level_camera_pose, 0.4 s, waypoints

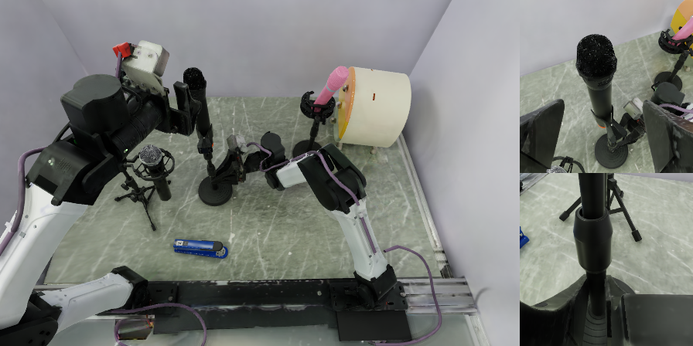R -119 772 452, -96 -1 -28, -28 -1 96, 16. L -148 425 428, 37 16 91, 93 0 -38, 76. Camera 855, 2 85 52, 100 -2 0
R470693363404499472472499596016 L463606357537516591593500462076

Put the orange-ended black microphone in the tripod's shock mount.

R470694362404500472472499596000 L466604367538508592592500462076
